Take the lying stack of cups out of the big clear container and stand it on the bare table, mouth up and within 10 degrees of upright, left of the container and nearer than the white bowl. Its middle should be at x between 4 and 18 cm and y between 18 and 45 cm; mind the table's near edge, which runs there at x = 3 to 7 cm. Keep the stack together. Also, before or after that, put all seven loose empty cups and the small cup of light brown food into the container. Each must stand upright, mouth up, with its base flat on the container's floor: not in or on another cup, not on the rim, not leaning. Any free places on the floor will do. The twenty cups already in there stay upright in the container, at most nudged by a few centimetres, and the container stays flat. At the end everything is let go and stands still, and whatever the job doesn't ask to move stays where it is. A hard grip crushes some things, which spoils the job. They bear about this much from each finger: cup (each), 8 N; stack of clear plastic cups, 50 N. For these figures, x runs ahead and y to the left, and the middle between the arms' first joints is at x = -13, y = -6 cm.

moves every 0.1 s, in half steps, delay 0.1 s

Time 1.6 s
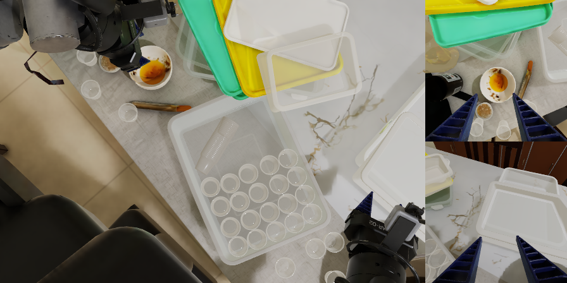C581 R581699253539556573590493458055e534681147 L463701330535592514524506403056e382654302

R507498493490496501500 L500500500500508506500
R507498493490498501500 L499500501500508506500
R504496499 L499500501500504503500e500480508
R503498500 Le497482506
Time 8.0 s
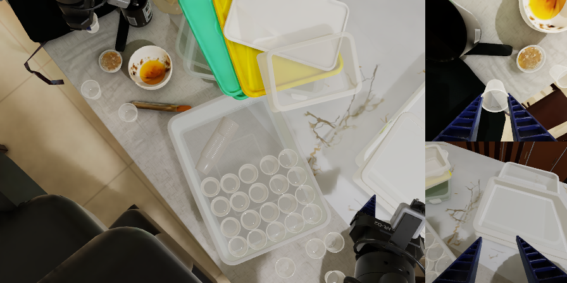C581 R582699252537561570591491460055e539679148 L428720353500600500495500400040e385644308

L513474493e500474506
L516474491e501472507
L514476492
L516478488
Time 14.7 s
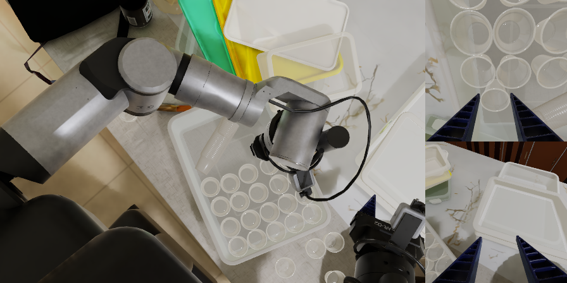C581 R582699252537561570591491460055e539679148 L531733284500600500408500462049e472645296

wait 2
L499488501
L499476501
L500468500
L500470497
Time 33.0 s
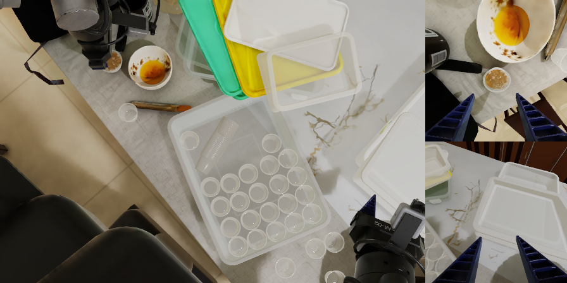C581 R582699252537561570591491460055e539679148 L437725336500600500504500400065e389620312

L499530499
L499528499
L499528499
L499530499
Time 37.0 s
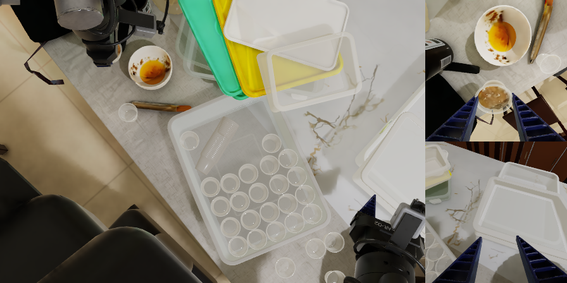C581 R582699252537561570591491460055e539679148 L442714333500600500504500400053e390617312

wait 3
L510500496e506504503
L537502487497500500500e521516514
L573502476494500497500e544528524
L603498465496500496500e565536530
L621494451497500497500e585540530
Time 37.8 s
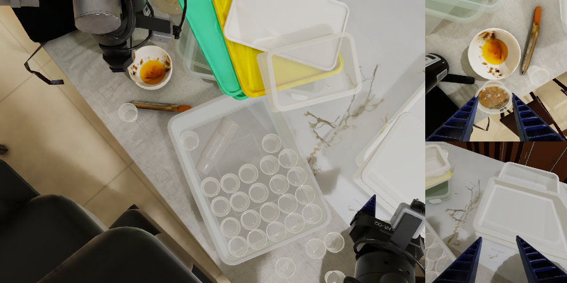C581 R582699252537561570591491460055e539679148 L453715328501600498505497400053e397621315

L633486440497504497500e604538527
L633478432e614530520
L625472429503504500500e620522509
L608470431506506503500e615514500
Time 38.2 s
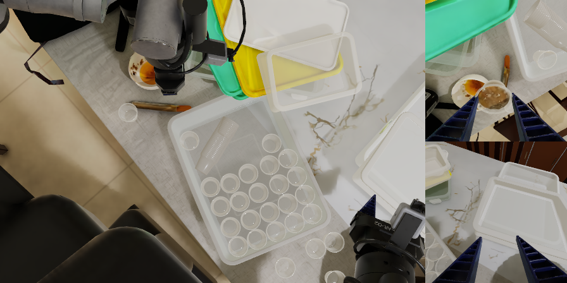C581 R582699252537561570591491460055e539679148 L479712314502600496503496400053e417628320

L586470437507504502500e599506493
L563476450507504502500e574502489
L537486472e546500491
L514494492e516498496
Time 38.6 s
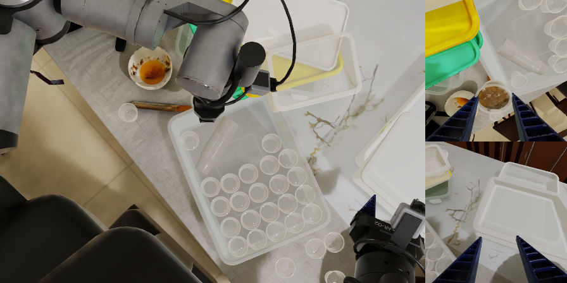C581 R582699252537561570591491460055e539679148 L495707302500600499500499400053e435630319

hold
hold
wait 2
L511508498e511504498
L542530483497498500500e540518487
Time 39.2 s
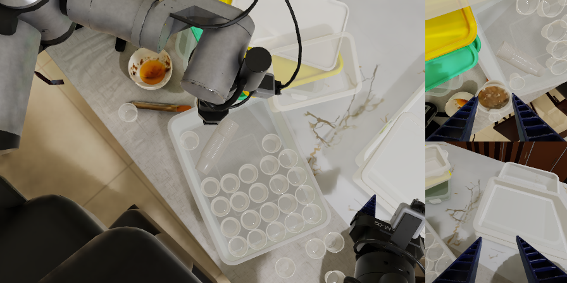C581 R582699252537561570591491460055e539679148 L496706302500600500500500400053e439630318

L575556463e575532475
L590574453e594540460
L587576450500502500500e593538450
L571566456503504500500e577532451
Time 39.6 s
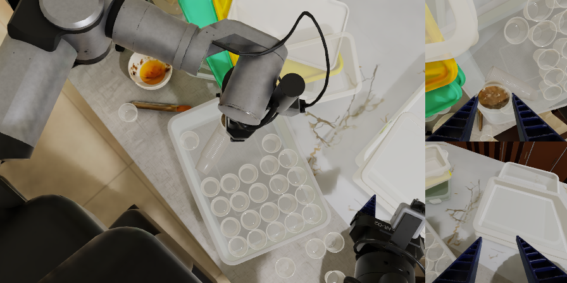C581 R582699252537561570591491460055e539679148 L511718294500600498500498400053e452636312

L546542474e550520465
L519518491e520508484
L504504502
hold
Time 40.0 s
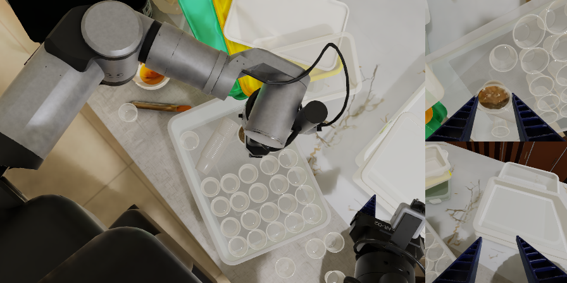C581 R582699252537561570591491460055e539679148 L518725289500600499499499400053e461640306

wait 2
L504510502
L507518502
L503528500
L500530500
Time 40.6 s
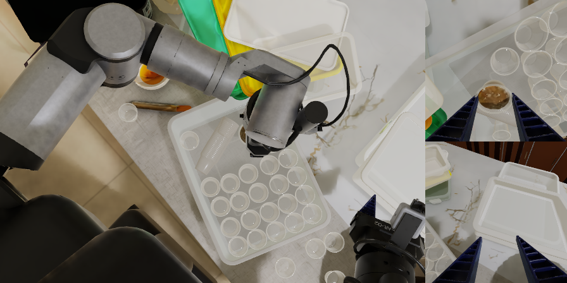C581 R582699252537561570591491460055e539679148 L519727289500600500499500400053e462641306

L499532499
L499530499
L499532499
L499526499
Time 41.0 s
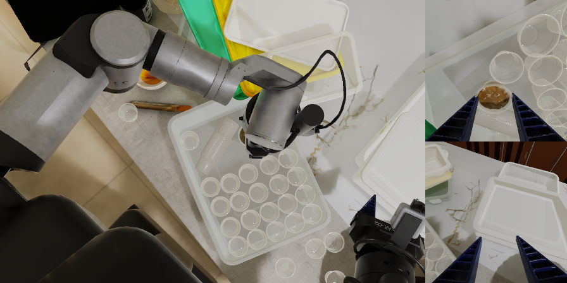C581 R582699252537561570591491460055e539679148 L520733289500600500499500400053e462644304

L499520499
L500510500500500500514
L499504499500500500509
hold
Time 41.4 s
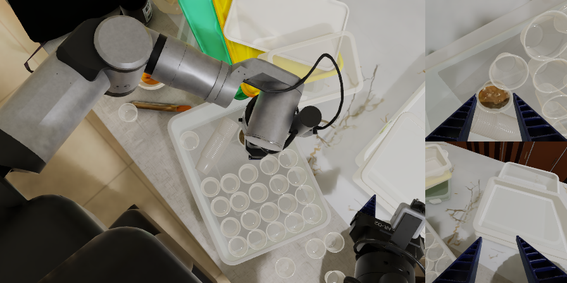C581 R582699252537561570591491460055e539679148 L519736289500600500499500400057e463646304

hold
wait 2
L499490499
L500478500
L503468500
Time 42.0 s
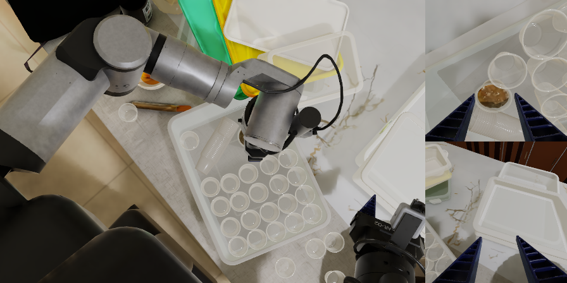C581 R582699252537561570591491460055e539679148 L519736289500600500499500400063e462646304

L501468499
L500468500
L500468500
L501468499
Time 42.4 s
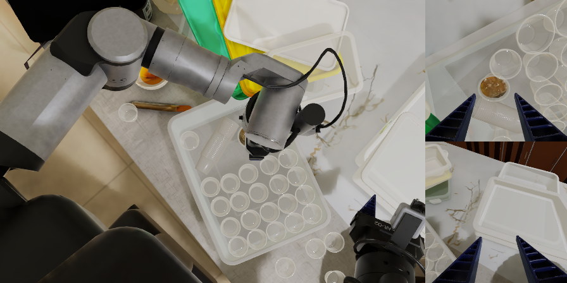C581 R582699252537561570591491460055e539679148 L519729289500600500499500400063e462642305

L493472498
L486474499
L482474498
L482474498
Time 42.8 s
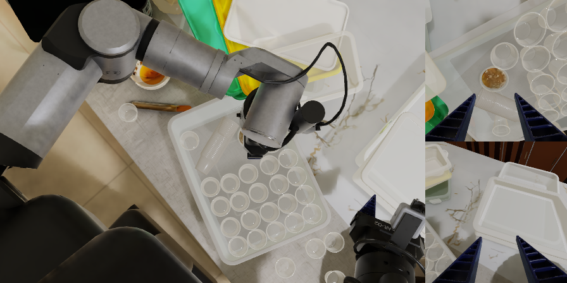C581 R582699252537561570591491460055e539679148 L518725289500600500499500400063e461639307

L482476498
L482476498
L485480498
L493488498
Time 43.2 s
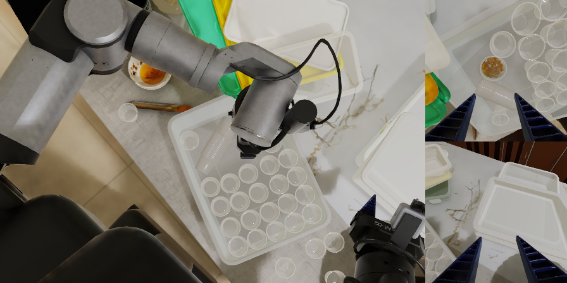C581 R582699252537561570591491460055e539679148 L514720289500600500499500400063e457637310

L499496499
hold
hold
L500498500500498500500e500500500
L496500498500490500500e496504501
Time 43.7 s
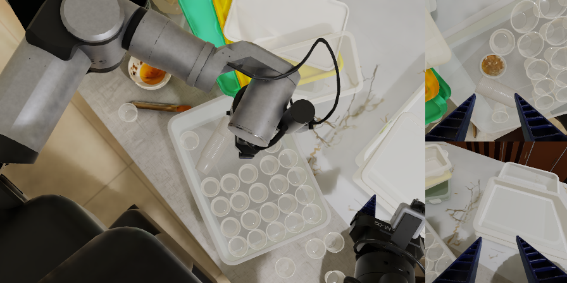C581 R582699252537561570591491460055e539679148 L513719289500600500499500400062e457636310

L490506498500480500500e491510502
L485510498500472500500e486516505
L480512496500464500500e483520505
L479512495501458499500e480524508
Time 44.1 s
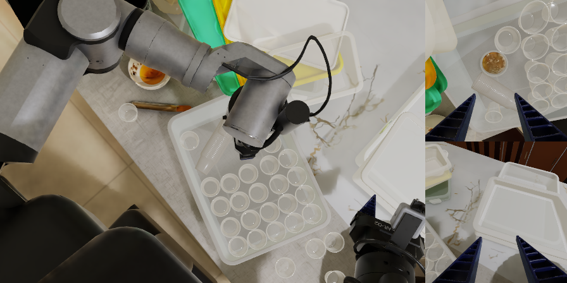C581 R582699252537561570591491460055e539679148 L511720288500600500516500401062e454638311

L478514496501454499500e479526506
L478512496501452499500e476526506
L477512499501450499500e474526505
L477512499500450497500e473526506
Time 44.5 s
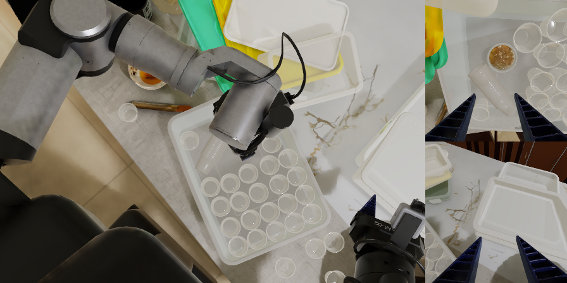C581 R582699252537561570591491460055e539679148 L507723288501600502550501413062e450643312

L477510499500452497500e473524506
L480508499501454499500e476522503
L484506501501460499500e480520502
L486506502500468497500e480516502
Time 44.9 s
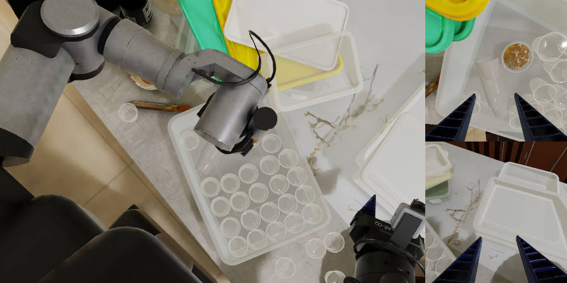C581 R582699252537561570591491460055e539679148 L503724288502600504577501436062e445648313

L489504502500476497500e483510502
L493502501501484499500e492506500
L497500500501494499500e499504499
hold
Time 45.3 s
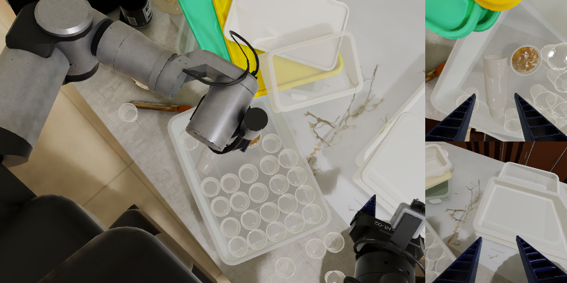C581 R582699252537561570591491460055e539679148 L501725288503600504586500448062e442650313

hold
hold
hold
L501512501
L501524501
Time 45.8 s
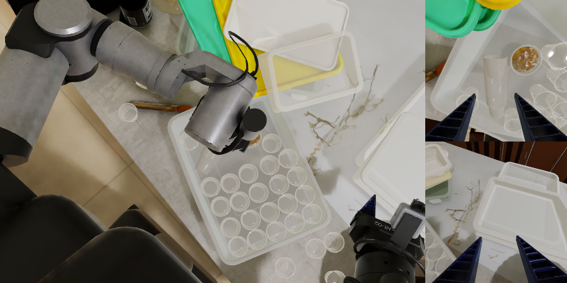C581 R582699252537561570591491460055e539679148 L501725288503600505586500448062e442650313

L500532500
L500532500
L500522497
L500522497
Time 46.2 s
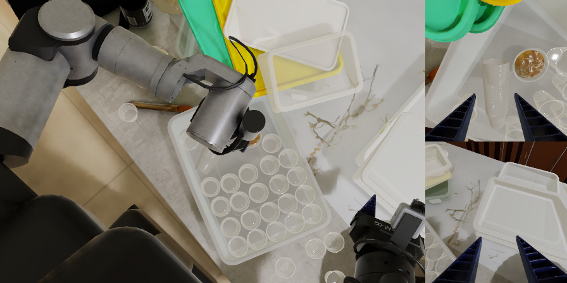C581 R582699252537561570591491460055e539679148 L501730288503600505586500449062e442652313

L501528499
L500532500
L501530499
L501522499
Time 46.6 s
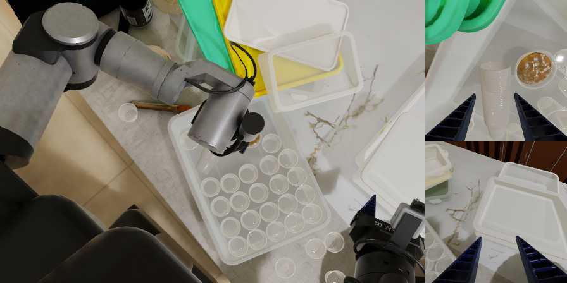C581 R582699252537561570591491460055e539679148 L502736288503600505586500449062e442655312

L499512499499500501491
L500504500499500501491
L500502497500500500482
L502500496500500500482
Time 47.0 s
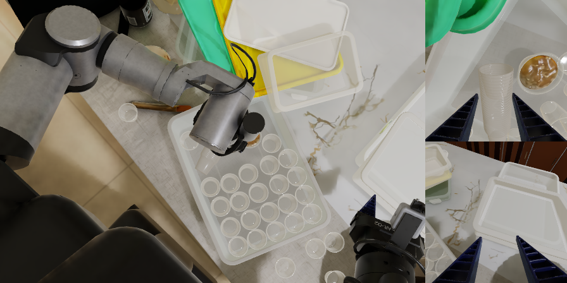C581 R582699252537561570591491460055e539679148 L501738289503600505586500449055e442656311

L502500496500500500482
L501500499500500500483
L500500500500500500491
L500500500500500500491
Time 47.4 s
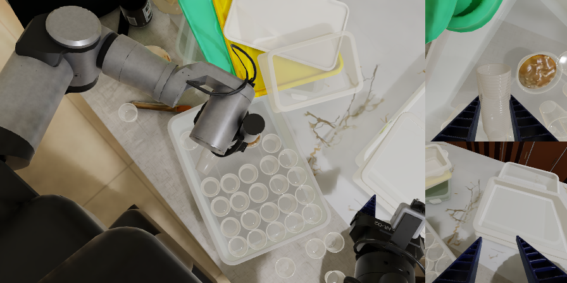C581 R582699252537561570591491460055e539679148 L502738288503600505586500449042e442656311

L500488500500500500491
L500476500
L501468501
L501472501
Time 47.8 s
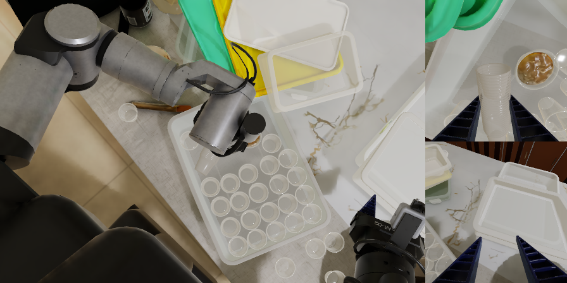C581 R582699252537561570591491460055e539679148 L501735288502600504586500449042e442655311

L501472501
L501470501503500497490
L503468503507500496490
L503468503507500496490e502472509
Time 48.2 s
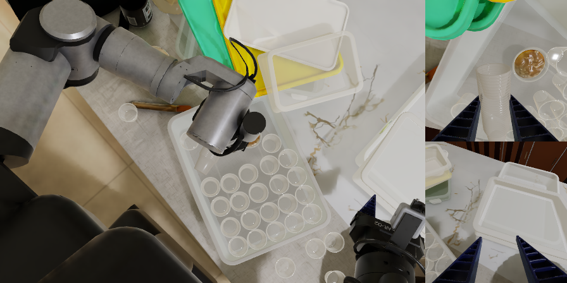C581 R582699252537561570591491460055e539679148 L501730288503600506586500449042e442652313

L503468503506500495490e502470509
L501468501504502496490
L501474499503502497490
L498476510507512490490
